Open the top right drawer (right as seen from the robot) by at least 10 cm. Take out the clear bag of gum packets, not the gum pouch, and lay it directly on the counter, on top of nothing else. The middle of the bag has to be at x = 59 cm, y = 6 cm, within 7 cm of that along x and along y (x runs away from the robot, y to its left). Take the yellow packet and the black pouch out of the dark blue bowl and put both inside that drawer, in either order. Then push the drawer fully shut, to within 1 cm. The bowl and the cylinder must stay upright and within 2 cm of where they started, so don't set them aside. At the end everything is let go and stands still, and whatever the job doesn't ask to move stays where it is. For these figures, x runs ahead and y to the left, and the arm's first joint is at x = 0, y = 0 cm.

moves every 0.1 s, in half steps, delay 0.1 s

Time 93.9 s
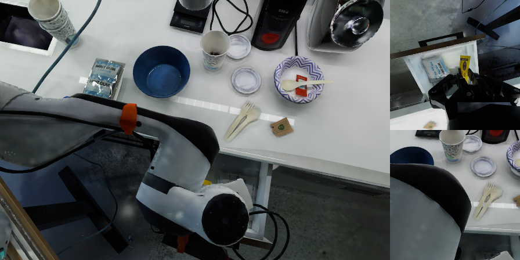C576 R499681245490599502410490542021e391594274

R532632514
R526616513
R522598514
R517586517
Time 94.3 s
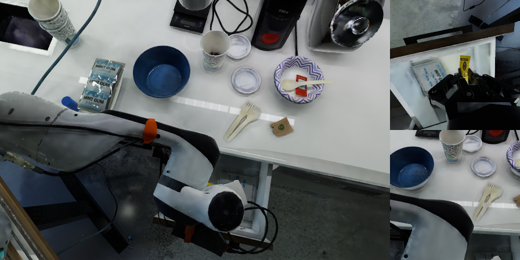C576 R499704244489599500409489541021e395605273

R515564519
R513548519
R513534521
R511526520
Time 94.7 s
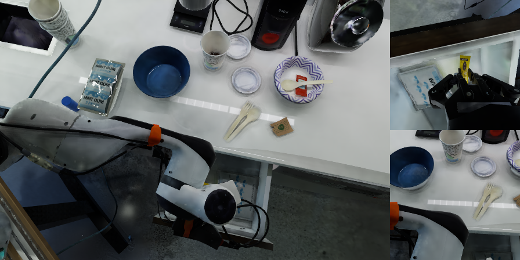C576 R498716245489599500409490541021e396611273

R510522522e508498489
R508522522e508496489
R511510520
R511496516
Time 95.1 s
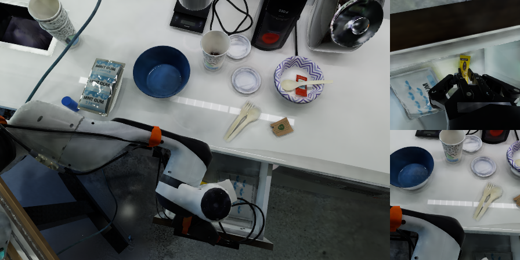C576 R497723246489599500409490541021e396613273

R514484513504500499517
R514484515504500499517
R514484515504500499517
R514482515504500499510
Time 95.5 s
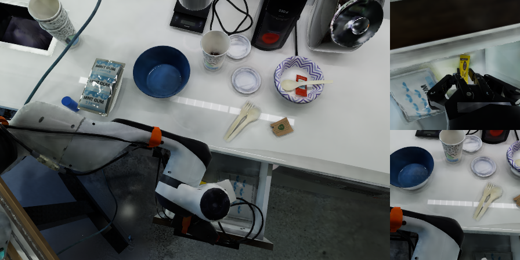C576 R497723245489599500409490541036e396613273

R514482515
R510484514
R506486509
R501492504
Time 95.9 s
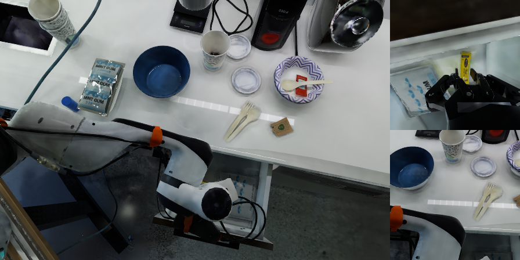C576 R499721247490600502409490540038e397612272

R498496502
R496502499
R494504499
R496504499
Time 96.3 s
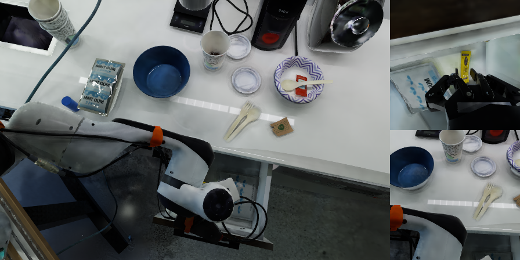C576 R499720248490599502409490540038e397611271

R496502497
hold
hold
hold
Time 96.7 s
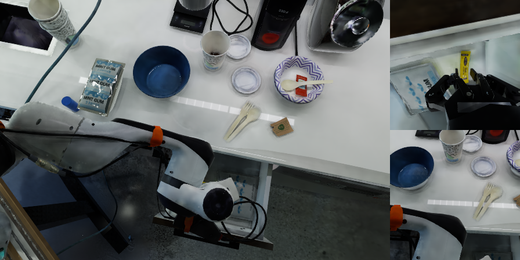C576 R499721248490599502409490541038e397611271

R501470494
R502438490
R503396484501492494487
R498362486506484491487
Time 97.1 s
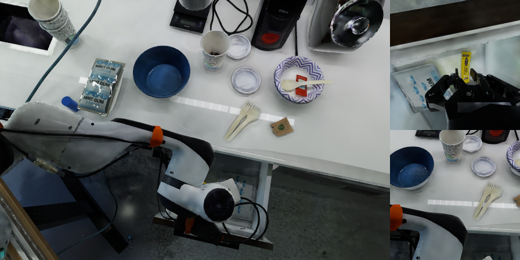C576 R501716245492600500409492541035e396608272

R487340479510472488468
R477332471515462484477
R463364435519466487475
R453400400522474490483
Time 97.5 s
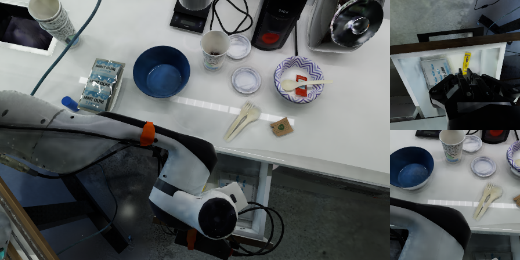C576 R503693239500600502404500528008e394597272

R446446371523482494492
R446476354523488496500
R459520377525492496500
R472552404528494493500
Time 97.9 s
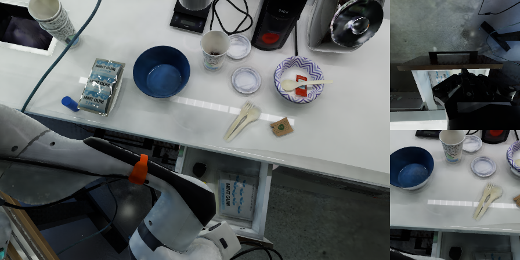C576 R496687216502600509403499523000e395589266

R492588464528494493500
R505610507526494492500
R518586546517494493500
R531556564508494491500
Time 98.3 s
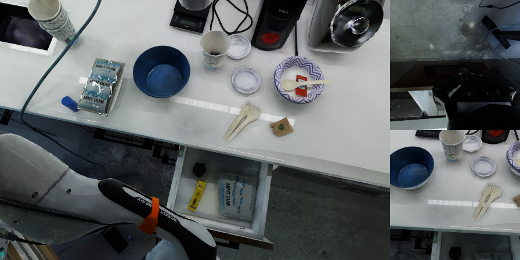C576 R493702212502597522403496523000e400590260

R541524580508494489500
R543506589510496488500
R544498607519500487500
R549498639529500487500
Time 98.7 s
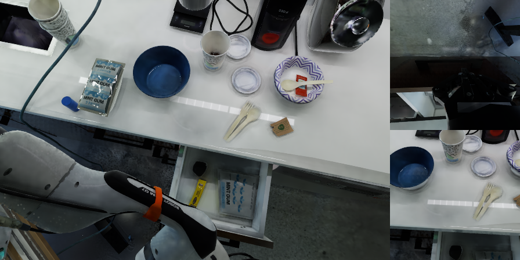C576 R495705221503597526402497520000e400592261

R554496666537502486500
R553492682541500487500
R552486690545500488500
R550482690545500488500
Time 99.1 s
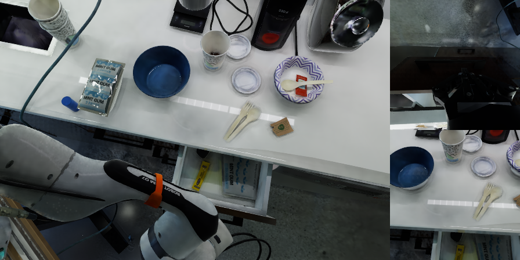C576 R501707242507592539402499520000e400593262

R547480681545502488500
R545480672544502490500
R538480641538502490500
R533480613532500493500
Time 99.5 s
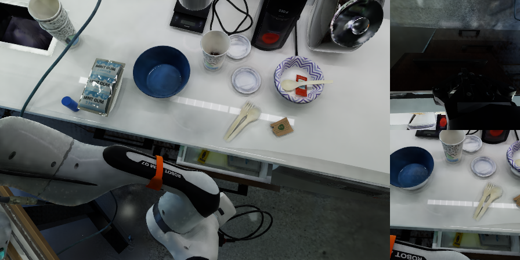C576 R505707266511583555402499520000e400594263

R528480584521500494500
R525484565515502495500
R524486557511502496500
R523490555509502495500
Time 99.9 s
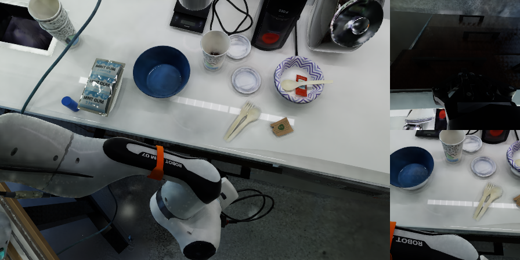C576 R507705276511579560402499519000e400594263

R524492557507502495500
R524496559507502495500
R522498549505502497500
R520500538505502497500
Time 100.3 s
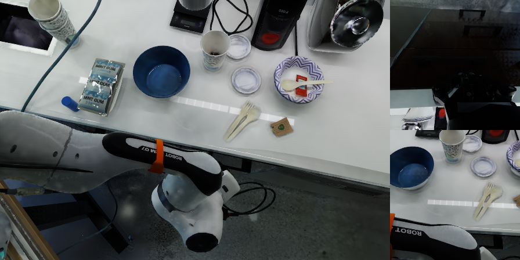C576 R509704282511578562402498519000e400595263

R516502525
R516504523
R510492500
R502482476
R494466444501502496514
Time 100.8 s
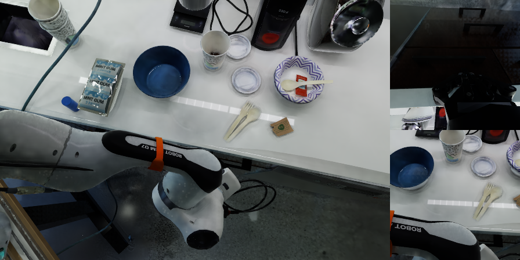C576 R509704282511578562402498520000e399594263

R482452416496502497508
R467434397488500500540
R450422390479496504540
R445426409477496506540
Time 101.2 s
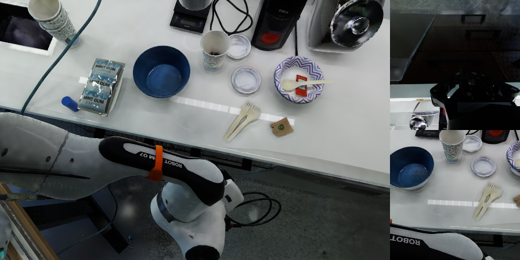C576 R510697269513582556402501522020e398590263

R443436431479496506540
R450462461487498506540
R457484478493498505540
R466496486497500506540
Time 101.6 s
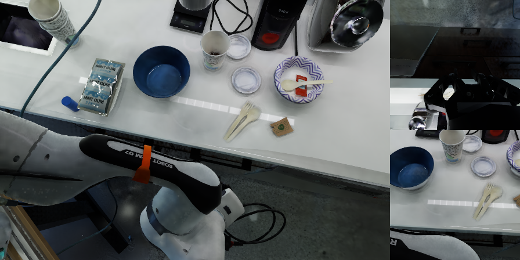C576 R507689262512586549402502520053e395585264

R472500485499500504531
R476498484499500504523
R478496486500500502515
R481494491500498502507
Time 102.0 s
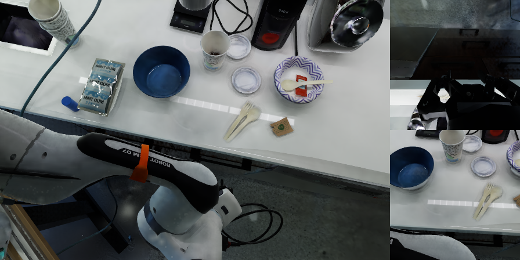C576 R505690261511587548402501521085e394584264

R485492495
R490494500
R496496501
hold
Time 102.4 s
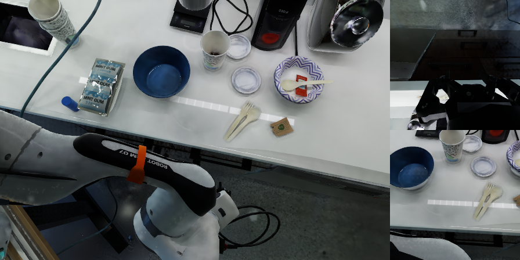C576 R503689260510587548402499521084e393583265

hold
hold
hold
hold
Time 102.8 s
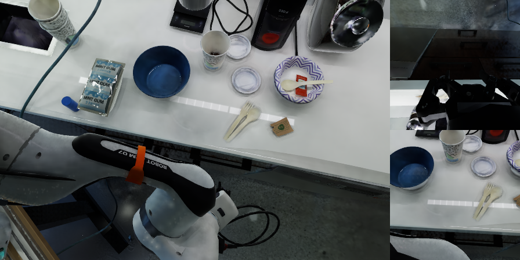C576 R503689260510587548402500520084e393583265

hold
hold
hold
hold
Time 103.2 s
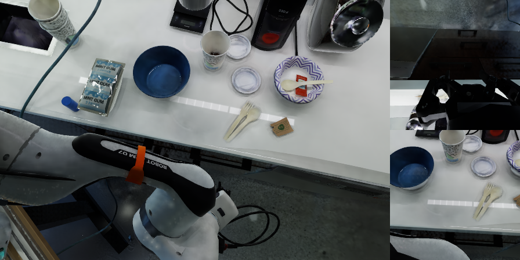C576 R503689260510587548402500520084e393583265

hold
hold
hold
hold
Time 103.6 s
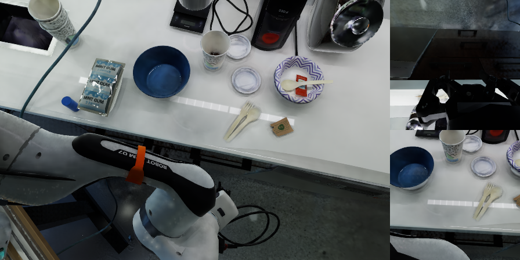C576 R503689260510587548402500520084e393583265

hold
hold
hold
hold
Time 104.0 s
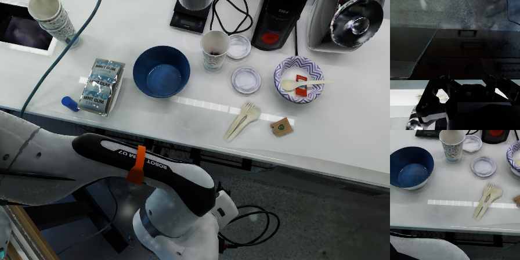C576 R503689260510587548402500520084e393583265

done
